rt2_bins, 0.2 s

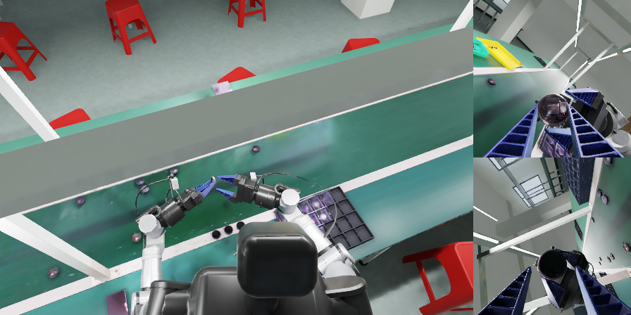R 477 118 273, 39 92 -2, -36 13 -92, 61. L 479 147 277, 66 -74 11, -58 -41 71, 41. Camera -83 49 1292, 56 0 -83, -1 -100 0

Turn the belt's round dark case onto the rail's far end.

0 129 131 128 128 128 128 103 128 128 128 128 128 128 181
